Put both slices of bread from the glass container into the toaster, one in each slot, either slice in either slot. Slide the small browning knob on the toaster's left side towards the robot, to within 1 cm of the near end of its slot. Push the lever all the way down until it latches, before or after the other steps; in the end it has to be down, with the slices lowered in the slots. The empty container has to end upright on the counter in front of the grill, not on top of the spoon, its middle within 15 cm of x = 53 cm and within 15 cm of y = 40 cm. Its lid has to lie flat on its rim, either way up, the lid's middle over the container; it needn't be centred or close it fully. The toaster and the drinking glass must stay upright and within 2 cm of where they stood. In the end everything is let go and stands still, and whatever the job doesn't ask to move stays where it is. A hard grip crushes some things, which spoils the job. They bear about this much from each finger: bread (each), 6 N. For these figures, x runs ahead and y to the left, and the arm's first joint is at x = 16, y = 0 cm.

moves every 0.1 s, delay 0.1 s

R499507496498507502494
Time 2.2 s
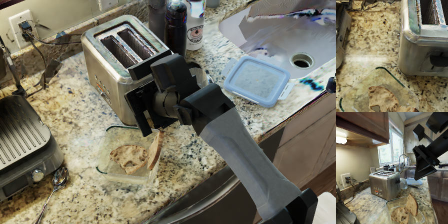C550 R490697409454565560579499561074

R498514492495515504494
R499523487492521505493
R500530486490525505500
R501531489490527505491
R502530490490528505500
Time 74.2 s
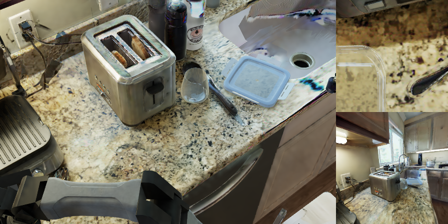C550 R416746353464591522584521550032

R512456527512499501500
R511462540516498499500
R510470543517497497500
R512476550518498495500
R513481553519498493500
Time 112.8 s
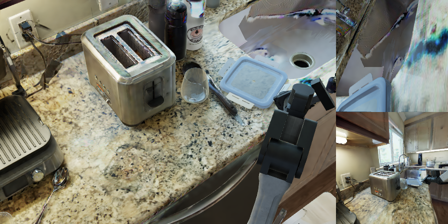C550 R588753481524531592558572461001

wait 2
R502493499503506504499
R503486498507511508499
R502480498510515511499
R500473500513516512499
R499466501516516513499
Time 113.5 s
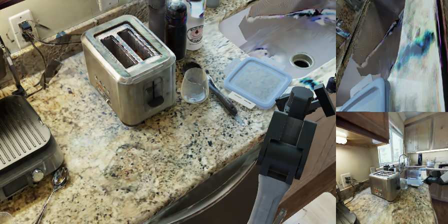C550 R591753478535531588545577455002

R496460503519515512499
R494454504521515512499
R493449504523515512499
R491442504525515511500
R490435503526514510500
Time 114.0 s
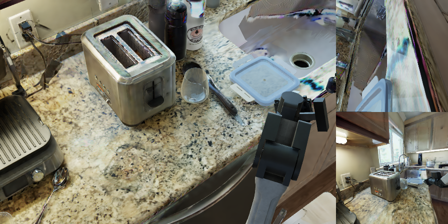C550 R591751475551527582523587457001

R484423497528512509500
R486430500524507506500
R481425496525506506500
R476422492525506506500
R478433495522504505500
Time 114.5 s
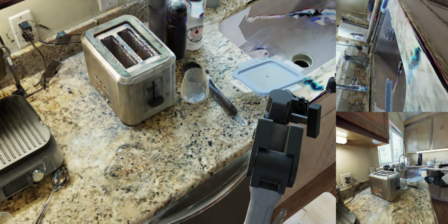C550 R587738470562519576510594469001

R476426494524504505500
R483440497520502504500
R486449500517500503500
R489458504515498502500
R489463505513497501500
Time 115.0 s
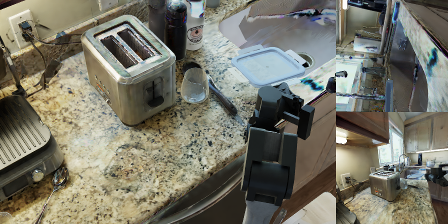C550 R584728467567513573505597478001

R488463506513496501500
R487462507513495501500
R489464507512496500500
R492471506509496500500
R495481505505497500500
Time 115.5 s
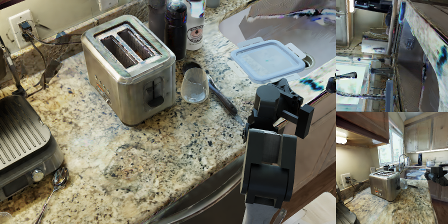C550 R582722467566508575504599486001

R497488505503498500500
R498492504
R499496502
hold
hold
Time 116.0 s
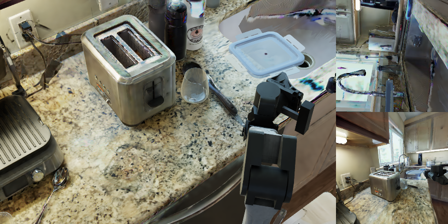C550 R582719468565506576504599489001

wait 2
R486485489500495500500
R471470479501491500500
R459456470503487500500
R454459466503485500500
R459479469499487501500
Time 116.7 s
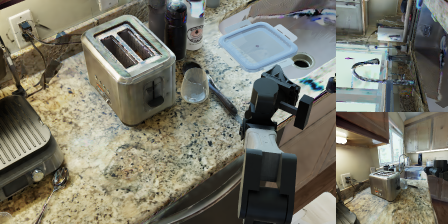C550 R571701460556500583506600495001

R464497475496488501500
R467506478495489502500
R477514486495493501500
R476514485496492501500
R473516482495491501500
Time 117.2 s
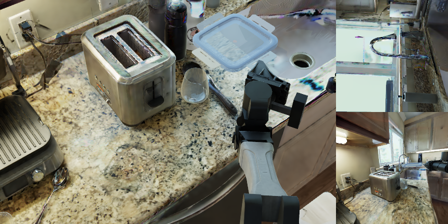C550 R558691451544498590506600499001

R467516478494489500500
R476514484495491500500
R475516484495491500500
R472522483494491500500
R465525480494489500500
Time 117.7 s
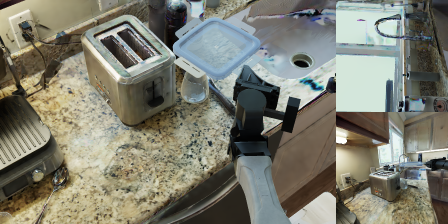C550 R545688442531499595506600499001

R475523486494492500500
R476523486494492500500
R473524484494492499500
R467525480494490499500
R477524486494493499500
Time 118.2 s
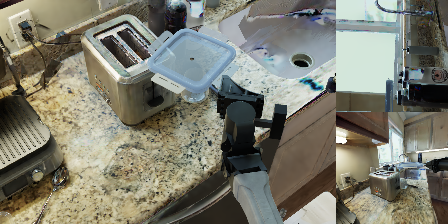C550 R531688433515499599506600500001

R478524487494494499500
R474526486494493498500
R468526482494492498500
R480525489494495498500
R481525489494496498500
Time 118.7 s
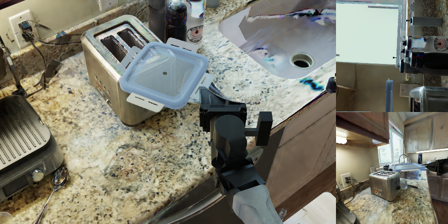C550 R518687424499498600505600503001

R478527487493496497500
R470528483493493497500
R481526490494497497500
R481526491495497497500
R477529489494496497500
